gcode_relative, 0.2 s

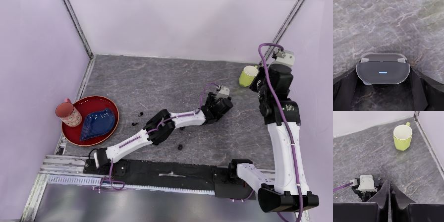R 304 -322 358, 92 -22 -32, -26 -96 -9, 0. L 413 -250 19, 91 -23 -35, -24 -97 1, 68. Camera -191 6 919, 50 3 -87, 7 -100 1

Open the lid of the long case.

T2 G91 G1 X-0.3 Y0.3 Z5.4 A0.2 B0.0 C0.0 S27.5
